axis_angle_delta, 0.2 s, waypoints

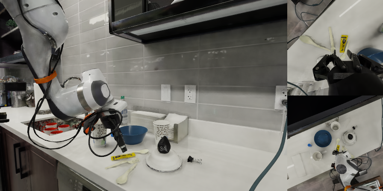R 519 61 60, 36 -12 -93, 48 87 7, 52. Camera 104 -437 345, 74 67 -10, 67 -74 -1

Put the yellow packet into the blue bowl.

position: -1.1 1.5 -0.5; rotation: 0.45 -0.71 0.53 1.9; gripper: 5.2
